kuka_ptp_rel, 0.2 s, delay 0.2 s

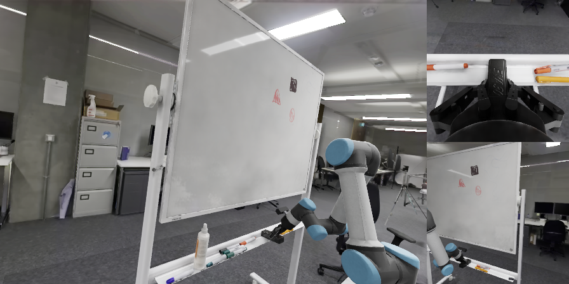R joints -203 -67 141 -194 -76 -22, 517 -7 23, 54 3 -84, 5 -100 0, 46. Camera -119 1051 568, 78 -63 -6, -61 -78 15

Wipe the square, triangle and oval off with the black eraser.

PTP_REL {A1 0.11, A2 -4.27, A3 -0.29, A4 4.53, A5 -0.25, A6 0.27}
GRIP(1.6)
